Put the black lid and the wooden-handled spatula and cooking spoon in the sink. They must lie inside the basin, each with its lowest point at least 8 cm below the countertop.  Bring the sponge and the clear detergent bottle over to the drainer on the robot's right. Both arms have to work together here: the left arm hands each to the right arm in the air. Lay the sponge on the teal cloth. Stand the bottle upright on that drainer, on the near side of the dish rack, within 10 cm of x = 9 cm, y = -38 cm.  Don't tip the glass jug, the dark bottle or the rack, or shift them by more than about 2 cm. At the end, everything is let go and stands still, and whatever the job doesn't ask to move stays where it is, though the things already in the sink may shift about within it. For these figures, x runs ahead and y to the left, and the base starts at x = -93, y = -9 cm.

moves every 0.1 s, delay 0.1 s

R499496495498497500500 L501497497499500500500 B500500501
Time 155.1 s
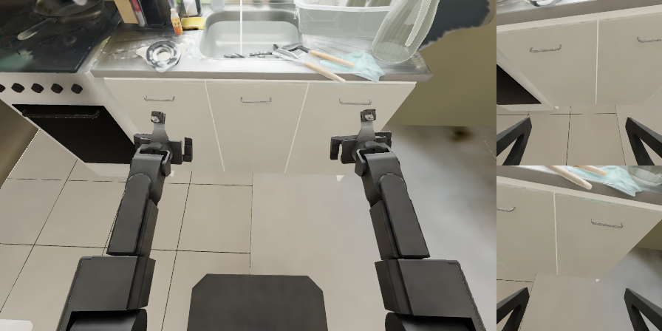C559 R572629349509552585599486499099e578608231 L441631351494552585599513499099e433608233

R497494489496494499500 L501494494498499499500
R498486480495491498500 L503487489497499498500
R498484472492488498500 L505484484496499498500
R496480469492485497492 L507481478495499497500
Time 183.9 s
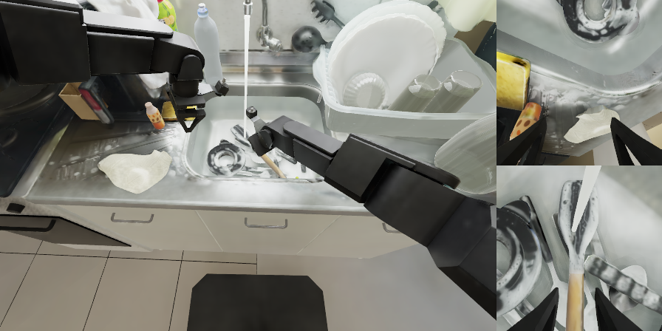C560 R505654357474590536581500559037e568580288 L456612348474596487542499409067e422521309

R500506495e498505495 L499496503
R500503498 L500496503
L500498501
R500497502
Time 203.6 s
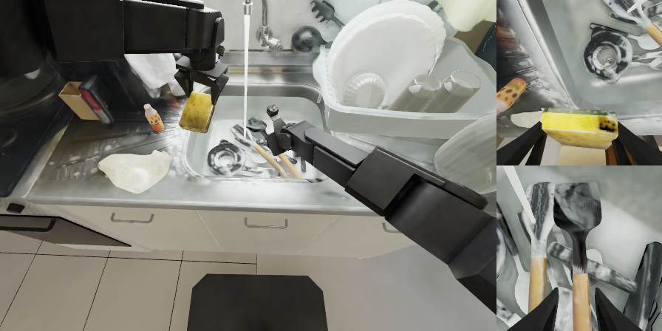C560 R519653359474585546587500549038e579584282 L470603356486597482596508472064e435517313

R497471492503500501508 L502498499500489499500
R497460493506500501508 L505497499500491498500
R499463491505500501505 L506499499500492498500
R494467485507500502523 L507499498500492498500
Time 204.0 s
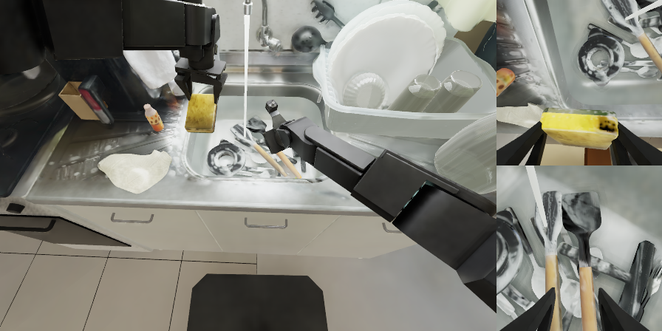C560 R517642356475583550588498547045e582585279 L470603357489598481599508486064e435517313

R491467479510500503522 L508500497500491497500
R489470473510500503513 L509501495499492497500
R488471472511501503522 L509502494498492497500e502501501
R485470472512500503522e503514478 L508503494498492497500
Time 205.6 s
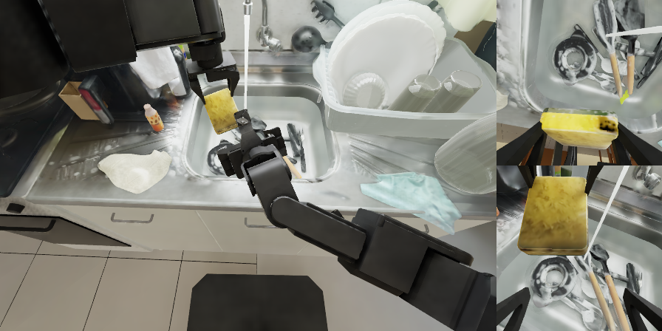C560 R495609331476550583593487534097e575598264 L480601354506599485596499529063e433524312

R494492508 L515508488497501498500e503516500
R496495508 L512507488497501499500e502515500
R497496509 L511509488
R495495511 L512508487497502499500
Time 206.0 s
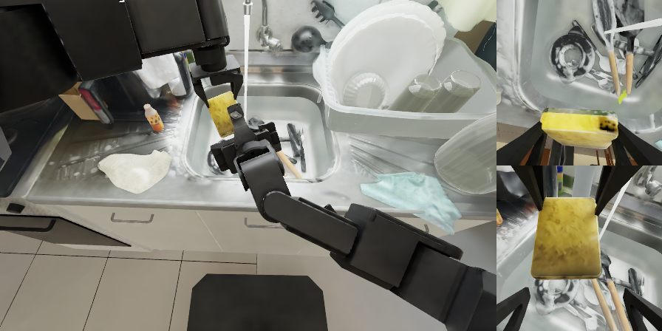C560 R493607334477549584593486534097e572597266 L482601352506599485595499530063e432526312

R495494511 L511507488497501498500
R495495510 L511507488497501499500
R496495510 L510508487497501499500
R497495508 L508508489
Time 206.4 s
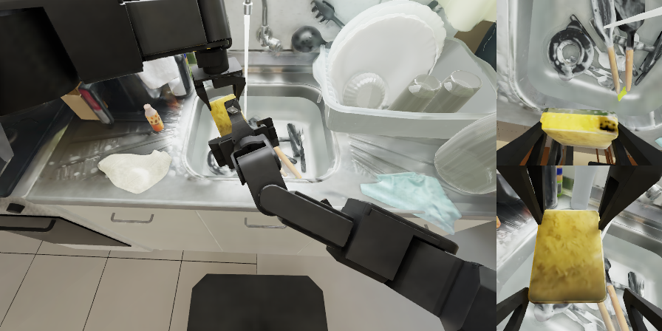C560 R492606336477549584593485534097e571597268 L483601351506599485595499530063e432527312

R498496506e497500501 L509507490
R499498504e498500499 L507507492
R499499502 L507506492
L507506492
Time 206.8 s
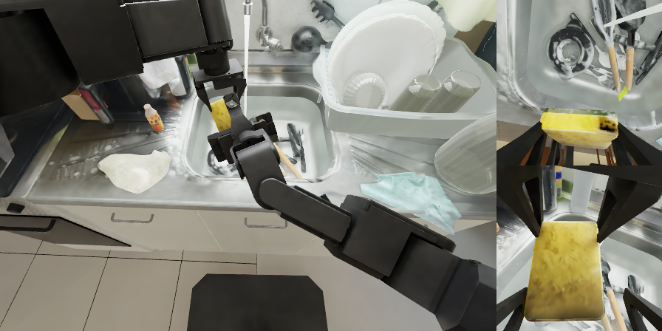C560 R492605338477549584593486534097e570597268 L484602350506599484595499530063e432528312

L507506492
L506505494
L505503496
L503501498
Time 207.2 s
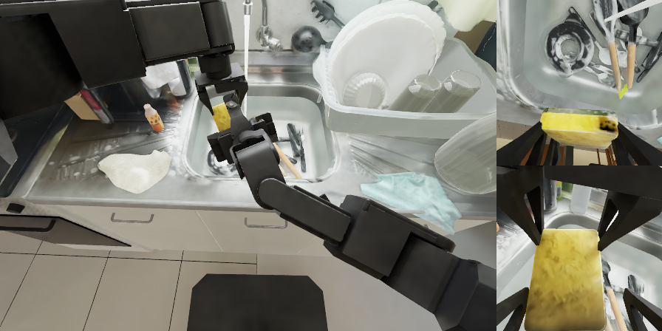C560 R492605338477549584593486534097e570597268 L485603348507598482596499529063e433529312

hold
hold
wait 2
R497501498501500500488
R494504497500500500488
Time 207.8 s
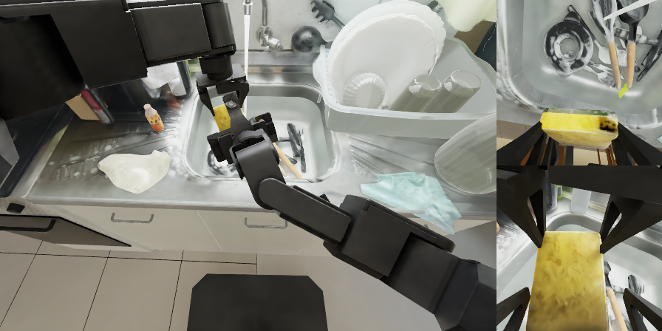C560 R492605338477549584593486534093e569597268 L485603348507598482596499529063e433529312

R495503497500500500466
R498502497500500500474
R501502498500500500485
R501502498
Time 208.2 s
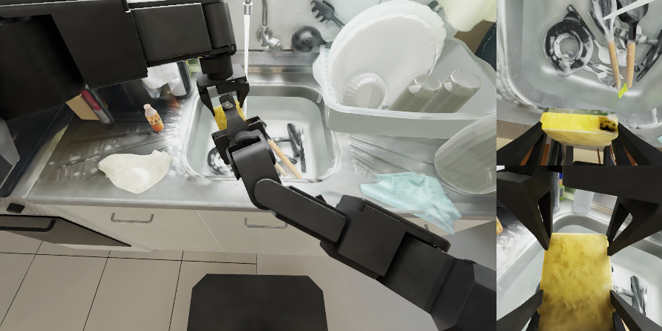C560 R490606338476549584593486534062e568597268 L485603348507598482596499529063e433529312

R501502498
R501502498
R501502498500500499507 L499499500500500500534
R501502499 L499499501500500500534
L499499501501500500523
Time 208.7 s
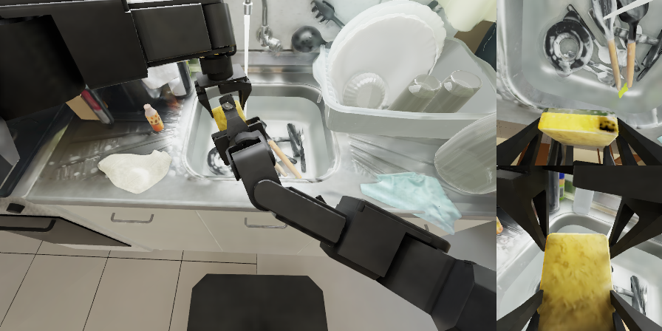C560 R490606338476548584593485534062e568597268 L485604348507598482596499529093e433529312

L499499501501500500505
hold
hold
L498499501
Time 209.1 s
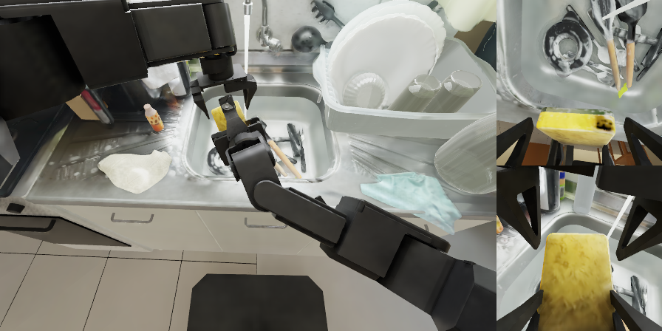C560 R490606338477548584593485534062e569598267 L486603348507598482596498529095e433528312

R504504493 L496491506
R508509486 L495482510
R520512479 L492477519507499503500
R530509478499500501500 L489474527513498505500
R529502482 L490480522512499504500
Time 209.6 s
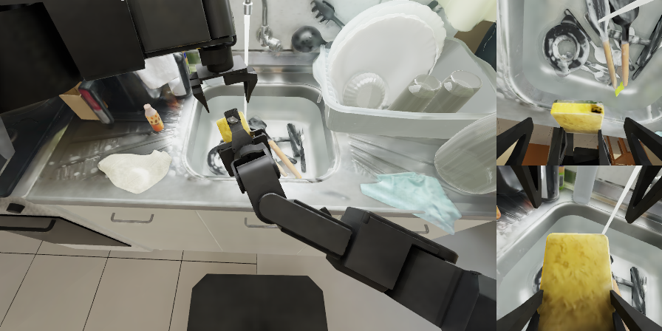C560 R496612331478550584593485534062e574599262 L485598352506599488596498529095e433526312

R529497486499499502500 L492487517512500504500
R532494489498498502500 L491490517514500505500
R538493492498499501500 L492491515513500504500
R539494492498500501500e537493481 L493494513512499504500
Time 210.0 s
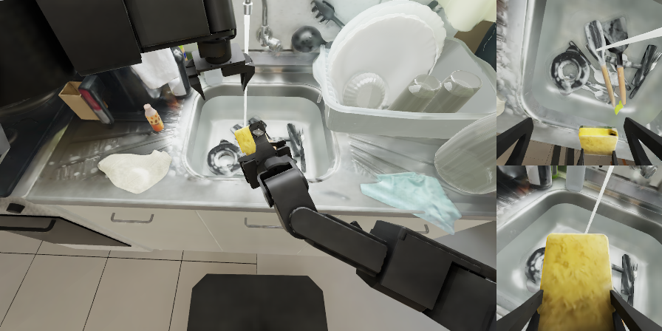C560 R508613326477553582592485535062e586598256 L483595358500600505596499528095e432525312

R536493489e535493479 L493496512513499505500
R537494489498500503500 L494500510512500504500
R538494490498499501500 L495503508511500504500
R538492491499499501500 L492502510512499504500
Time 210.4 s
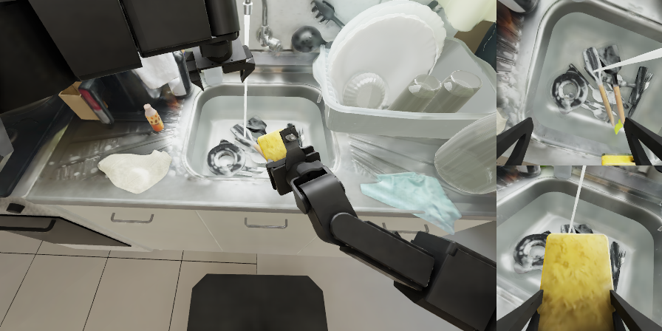C560 R522614322476556579592488537062e600594249 L482594363494597523596499528095e432527312

R536492490499499502500 L493501510511500504500
R537493490498500501500 L494501509511500504500
R537493490 L493500510512499505500
R535492491499499501500 L494501508511499504500
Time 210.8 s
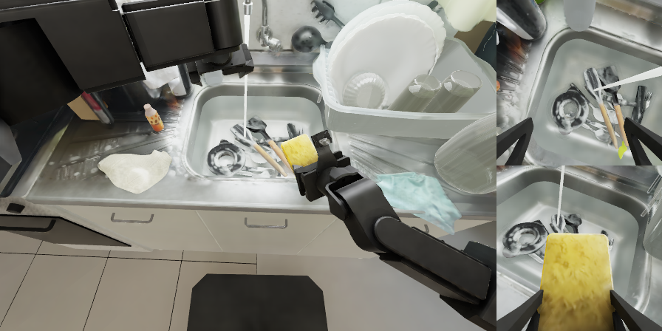C560 R536614318475558578592490537062e613587242 L481594368489591540596500528095e431532311

R536495489498499501500 L495501508512500504500
R538493491499499501500e531474477 L496501509512500504500
R537493490498499500500e529473477 L497502508511500504500
R537493491 L496501509511500504500
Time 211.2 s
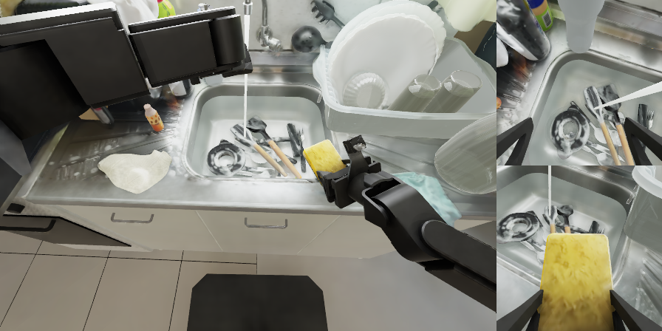C560 R551615312473561574592492539062e625576233 L479594373483581557596500528095e431538310

R536492491499499501500 L497501509512500504500
R536494490 L498501509512500504500
R538494491499499499500 L499503508511500504500
R535495490497499500500 L501501509511500504500
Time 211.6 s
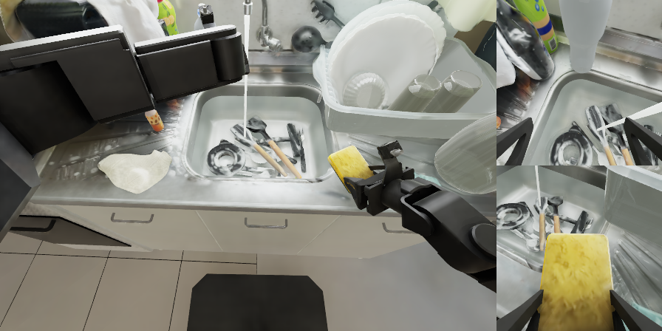C560 R563615308471563572591495541062e634565227 L477593376479570569596501528095e431543308

R537495492 L501501509511500503500
R538496492498500499500 L500501510512500504500
R538498491497500499500 L497503510511499504500
R541499493498500498500 L497504510511499504500
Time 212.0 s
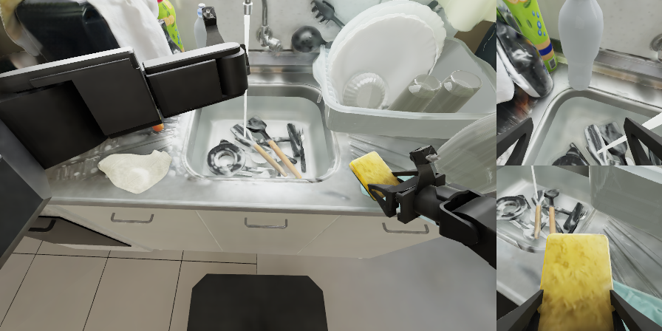C560 R575614304469565570591498542062e641550223 L477593380477556580596500528095e432549307

R542500493498500498500 L498502510511500504500
R542502492497500499500 L498503510511499505500
R541503492497500498500 L497502511511499505500e508521493
R535510496498501497500 L498504509510499504500e508521492
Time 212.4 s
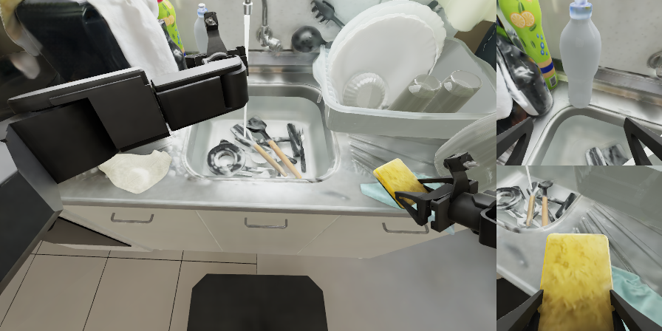C560 R589615300468567567590499544062e644537222 L476591385474537589596501527095e433556304

R525514498 L497508506507499502500
R517516498499501500500 L496506506506499502500
R513514497 L497501506506499503500
R509512497 L499501505504499502500
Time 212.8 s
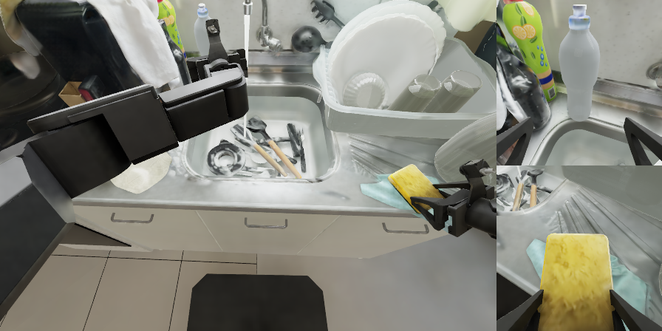C560 R597620299469568566590498544062e645534222 L475592387473528592596501528095e435561302

R504511498e498511494 L501502504503499502500
R499511499 L500501503503499502500
R498508502 L500501503503500502500
R499506503 L499502503503500501500
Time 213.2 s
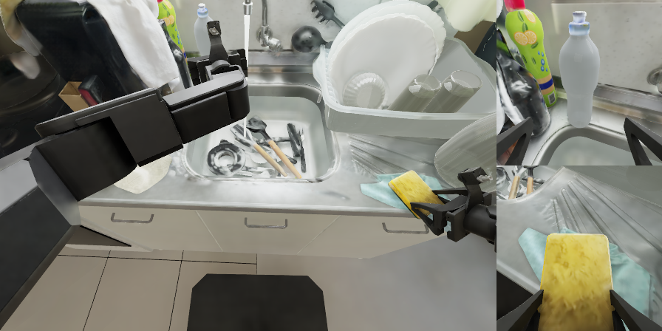C560 R598624297469569566590499543062e645536221 L476592388473524593596501528095e436563302

R500505504 L498502503503499501500
R499506504 L499502502503499502500
R498503503 L501501501
R498500503 L501501501
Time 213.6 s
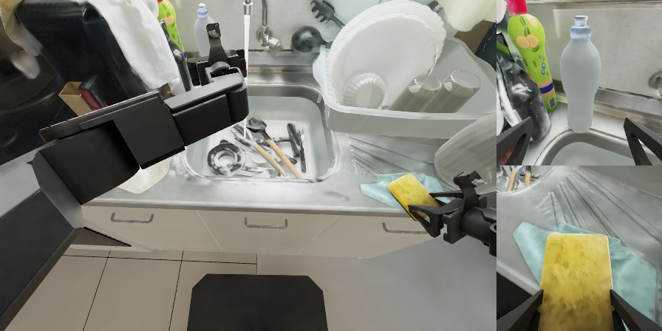C560 R599627297470569566590499543062e644539220 L475593389472520594596501528095e436564301

R498498503 L501500501
R498498503
R498498503
R498498503
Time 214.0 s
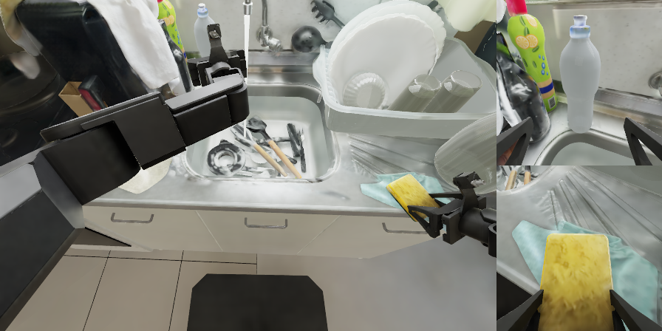C560 R599627297470569566590499543062e644539220 L475593389472520594596501529095e436564301

R498498503
R498498503
R499499502
hold
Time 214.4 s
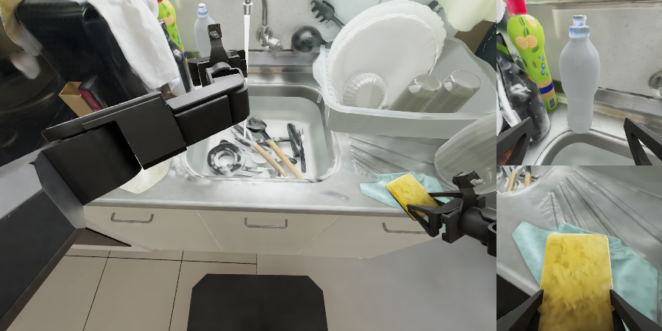C560 R598627298469569566590499543062e644539220 L475593389472520594596501529095e437564301

hold
hold
R500499501499500500529 L498501506
R500499500499500500529 L496501512
R500499501500500500519 L491501521
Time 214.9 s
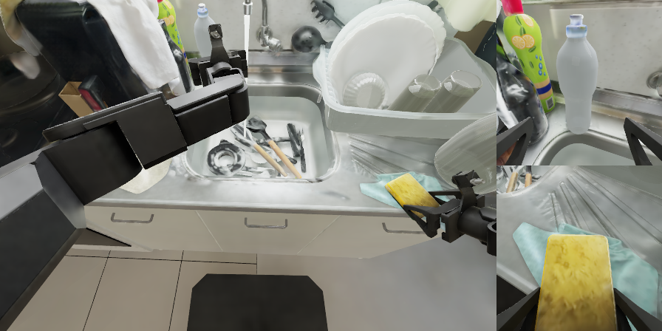C560 R598627298469569566590499543088e644539220 L476594391473520594596502527095e438564302

L488499529
R500492499 L484496536
R500484499 L481492540
R500484499 L483492530500497500500
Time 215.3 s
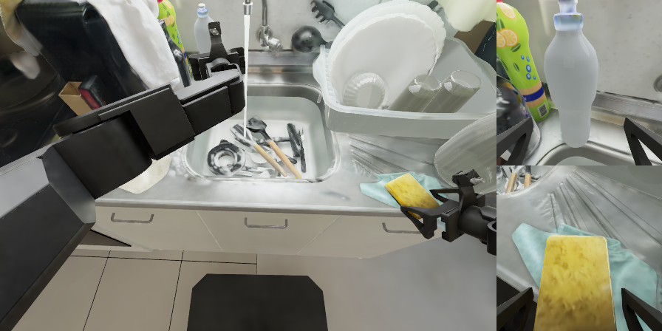C560 R599624299470569566591499542090e644537221 L473596403474520594596502526095e443561304

R499476500 L484493522500497500500
R498476497 L488493519
R497475496 L490492518
R497479497 L492490516
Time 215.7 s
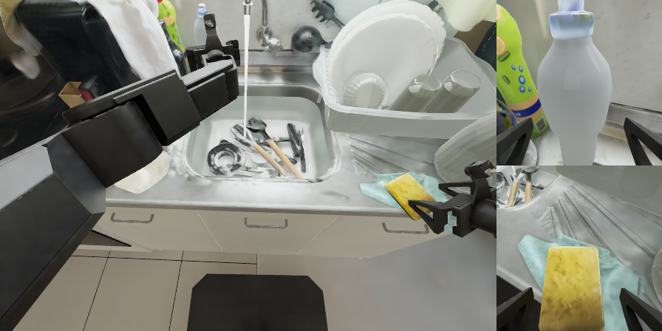C560 R599617299470569567591498542090e645531222 L470597409474520594596502527095e447558306

R496485496 L493490513
R497487496 L493491510
R497488497 L494490509
R497489497 L495490509
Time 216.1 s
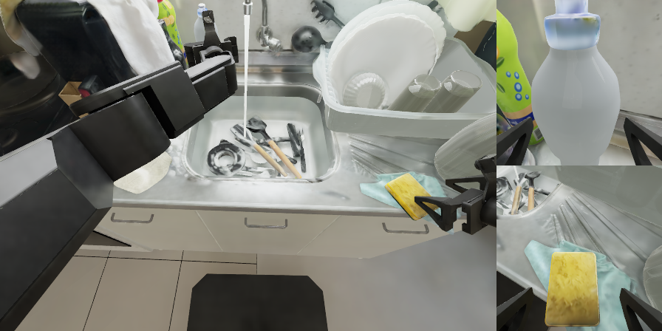C560 R599613299470569566590498543090e646526223 L469597412473521594596503527095e450556307

R497489497 L497489510
R498489496 L497489510
R498490496 L496489509
R498493497 L496489507
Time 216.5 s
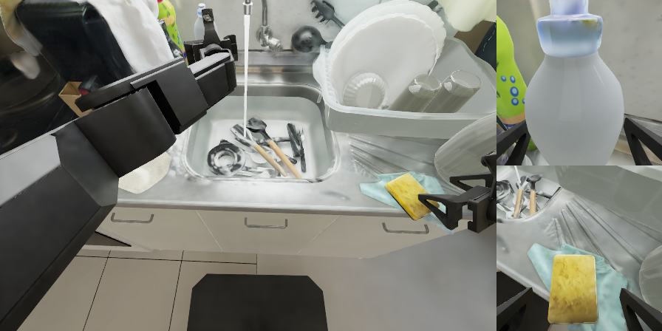C560 R599610299470569566590498543090e646523224 L469597414473520594596503527095e452555308

R497496497 L496490505
R497497497 L498490504
R497497497 L500489504
R497497497 L499489504
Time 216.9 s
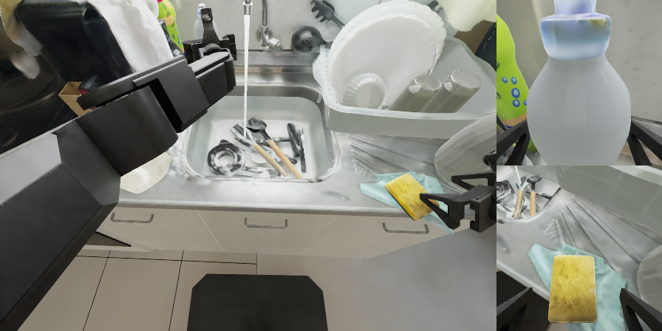C560 R599610299470569566590498543090e646521224 L468597414472521594596502528095e452554308

R498498498 L500490504
R500498499 L500495502
R500499499
hold
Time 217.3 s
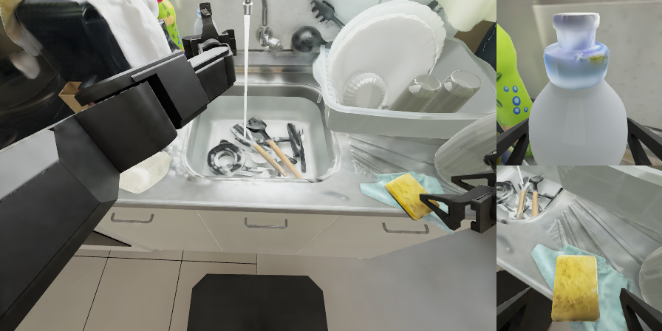C560 R598609298470569566590499543090e646521224 L468594415472520594596502528095e452553308

hold
hold
L500499500500500500460
L500500500500500500460
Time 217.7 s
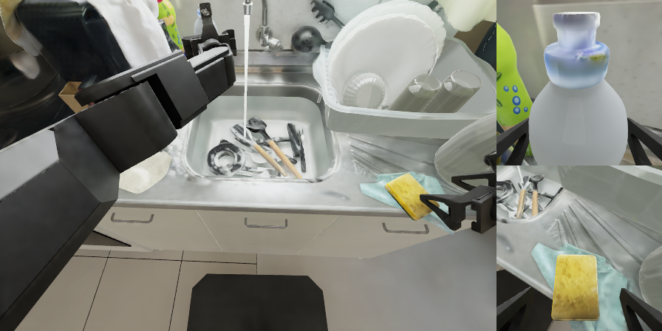C560 R598609298469569566590499543090e646520224 L468594415472520594596502528083e452553308

L500500500500500500460
L500499500500500500460
L500500500500500500460
L500499500500500500460
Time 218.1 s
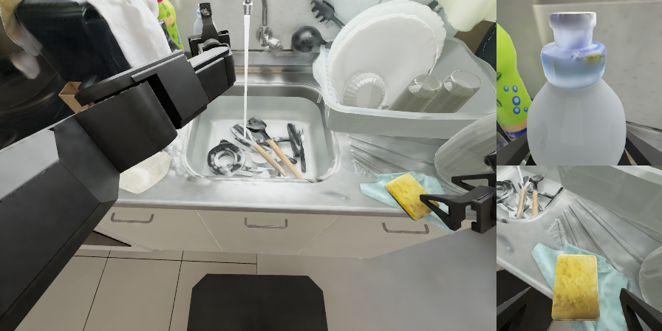C560 R598609298469569565590499543090e646520224 L468594415472520594596502528063e452553308

L500500500500500500460
L500494498
L500488496
L502477494
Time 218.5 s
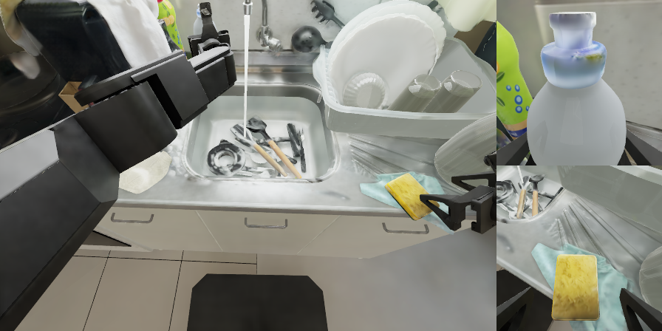C560 R598609298469569565590499543090e646520224 L469593414472521594596501529063e450553308

L497472492
L497472494
L500474496502502502490
L503481499502502502490
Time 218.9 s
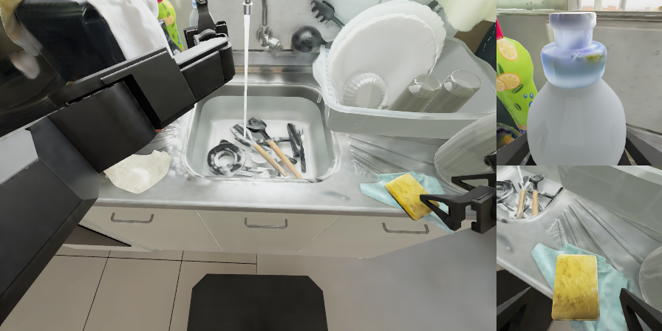C560 R598609298469569565590499543090e646520224 L467586411471523593595500530063e444552308

L502487501502502501490
L497494501
L495495501
L494495501
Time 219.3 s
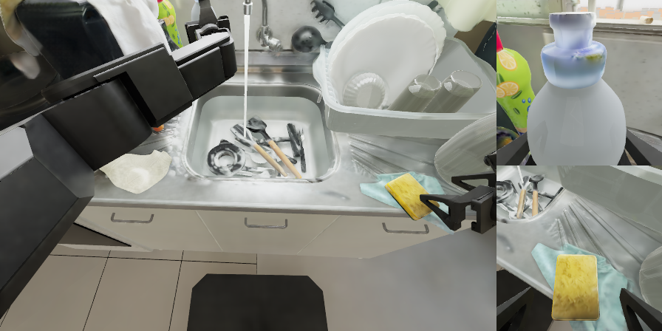C560 R598609298469569565590499543090e646520224 L469584411473522594596499528063e443552308

L494495501
L495496501
L498497501
L500497500
L501498500
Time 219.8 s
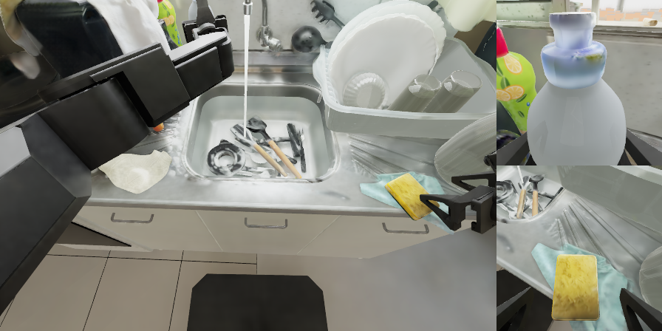C560 R598609298469569566590499543090e646520224 L468583411472521594596500528063e442551308

hold
hold
hold
R494499502501499501500 L500500491500502501490
R488498505502498502500 L503500481500504501490
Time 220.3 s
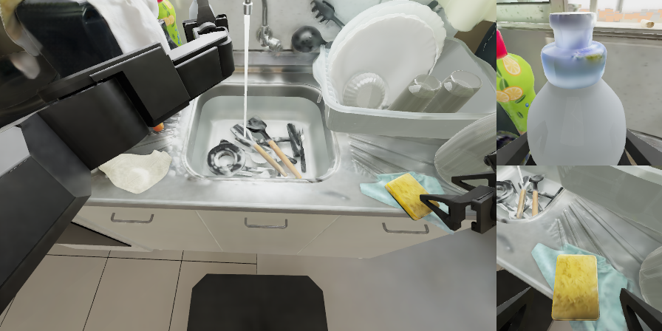C560 R598610298469569565590499544090e646522224 L468581410473520594596501527063e438552307

R480496509504496504500 L507503469500509500490
R474495511505495506500 L512510461499513499490
R478493513506496505500 L515514462498513499490
R474493515506496505500 L517510463498515499490
